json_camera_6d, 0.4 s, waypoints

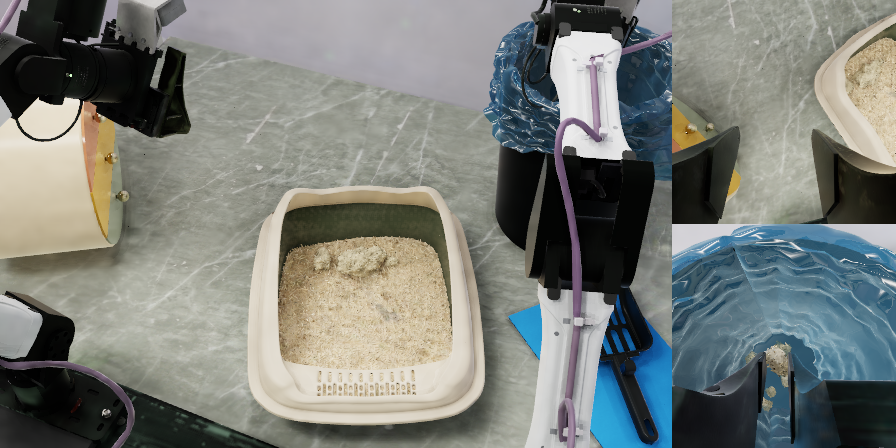R 345 -195 1096, 52 -8 85, 79 42 -45, 20. L -207 -136 996, 50 -6 87, 80 42 -43, 60. Camera 903, -2 -69 -73
{"right": {"position": [0.345, -0.195, 1.096], "rotation": [0.320, -0.904, -0.283, 0.789, 0.420, -0.449], "gripper": 0.020}, "left": {"position": [-0.207, -0.136, 0.996], "rotation": [0.338, -0.905, -0.259, 0.800, 0.421, -0.428], "gripper": 0.060}}

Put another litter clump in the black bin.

{"right": {"position": [0.344, -0.202, 1.085], "rotation": [0.315, -0.901, -0.298, 0.789, 0.423, -0.445], "gripper": 0.000}, "left": {"position": [-0.207, -0.136, 0.996], "rotation": [0.338, -0.904, -0.260, 0.800, 0.422, -0.427], "gripper": 0.060}}
